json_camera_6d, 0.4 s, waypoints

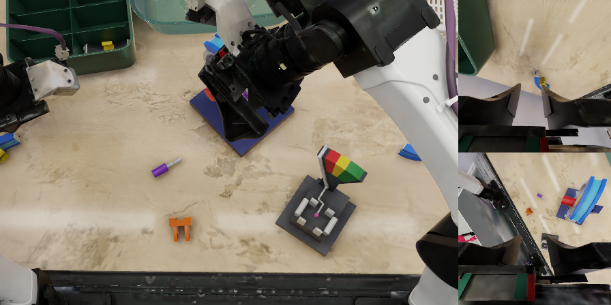R 15 -48 603, -58 25 77, 47 -67 57, 62. L -388 -68 836, 4 22 97, 37 90 -22, 47. Camera 848, -1 -33 -94
{"right": {"position": [0.015, -0.048, 0.603], "rotation": [-0.662, -0.698, -0.273, 0.472, -0.671, 0.571], "gripper": 0.062}, "left": {"position": [-0.388, -0.068, 0.836], "rotation": [0.928, -0.369, 0.049, 0.371, 0.903, -0.217], "gripper": 0.047}}

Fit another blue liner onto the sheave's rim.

{"right": {"position": [0.015, -0.050, 0.603], "rotation": [-0.660, -0.699, -0.275, 0.475, -0.672, 0.568], "gripper": 0.062}, "left": {"position": [-0.401, -0.048, 0.836], "rotation": [0.911, -0.404, 0.087, 0.410, 0.859, -0.306], "gripper": 0.048}}
